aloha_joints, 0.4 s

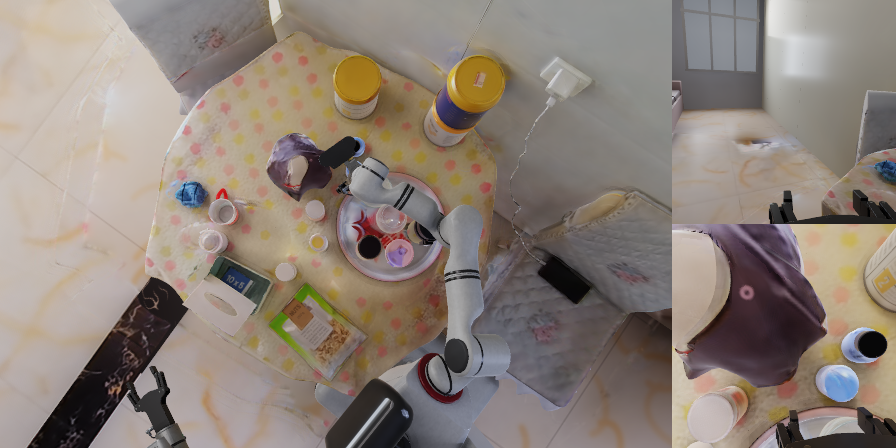R joints 44 70 -108 -57 -112 -83 202, 429 -408 125, 17 -4 -98, -25 -97 0, 62. L joints -11 -119 50 85 110 57 -120, 515 320 213, 92 -28 -28, -28 -96 5, 63. Camera 305 -203 1534, 6 -6 -100, -78 -63 -1
[-0.190, -2.069, 0.869, 1.486, 1.927, 0.992, -2.088, 1.00, 0.765, 1.222, -1.885, -0.986, -1.955, -1.442, 3.519, 0.99]

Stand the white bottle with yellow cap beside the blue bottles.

[-0.190, -2.069, 0.869, 1.486, 1.927, 0.992, -2.088, 1.00, 0.756, 1.210, -1.890, -1.313, -1.973, -1.550, 3.788, 1.00]
